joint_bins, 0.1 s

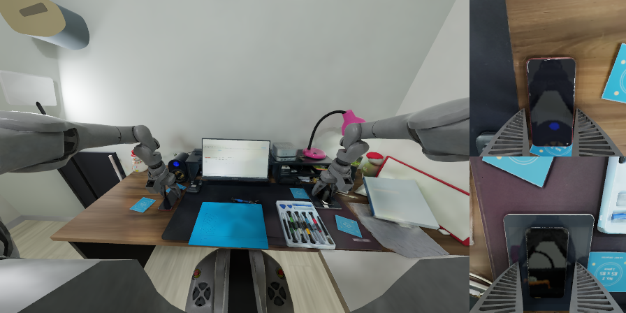R joints 16 -45 -136 -47 -64 57 -6, 347 -478 29, 21 -2 -98, 7 100 0, 87. L joints -8 51 112 -63 66 -60 -12, 348 380 18, 21 -2 -98, 7 100 -1, 80. Base. Camera -242 23 573, 89 0 -46, 0 -100 0

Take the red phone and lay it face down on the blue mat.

128 128 128 128 128 128 128 187 125 127 135 128 124 131 129 172 128 128 128
